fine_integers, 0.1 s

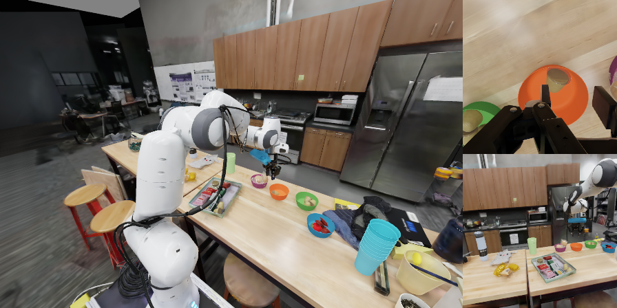R 629 -103 170, 3 -3 -100, 54 84 -1, 46. Camera -127 -335 701, 75 49 -44, 52 -85 -5
62858,-10306,17020,8718,29835,-262,4557

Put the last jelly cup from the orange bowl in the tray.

66587,-12515,16732,10108,29798,69,4544
